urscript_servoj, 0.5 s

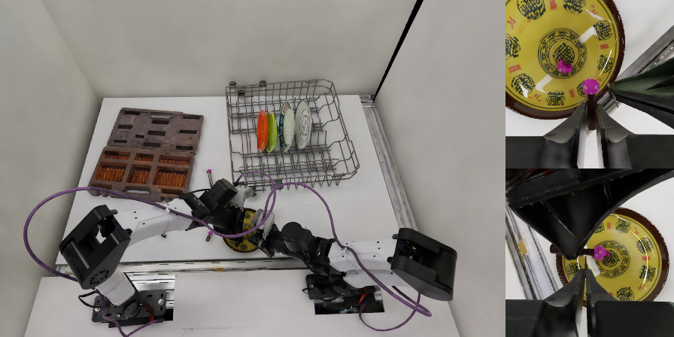R joints 60 62 5 34 0 0, 149 -54 66, 47 79 -38, 86 -51 0, 2. L joints -53 95 54 -20 18 -27, 158 -18 63, 3 -56 -83, -53 -71 46, 11. Camera -166 -9 984, 52 -7 -85, -10 -99 2
servoj([1.0413, 1.0798, 0.0925, 0.5850, 0.0063, 0.0025]) # right
rq_move(248) # right
servoj([-0.9281, 1.6638, 0.9422, -0.3407, 0.3181, -0.4651]) # left
rq_move(222) # left

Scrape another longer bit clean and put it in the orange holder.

servoj([1.0354, 1.1678, 0.0775, 0.6734, 0.0072, 0.0070]) # right
rq_move(255) # right
rq_move(255) # left
